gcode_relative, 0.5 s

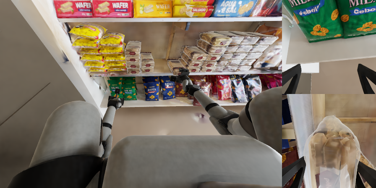R 714 -271 21, 99 12 -1, 1 0 100, 68. L 590 290 -206, 73 15 -66, -2 -97 -24, 89. Base. Camera 63 59 415, 70 0 -72, 0 -100 0

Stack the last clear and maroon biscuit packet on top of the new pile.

T1 G91 G1 X-0.3 Y5.7 Z17.0 A-0.2 B-1.9 C0.7 S62.5
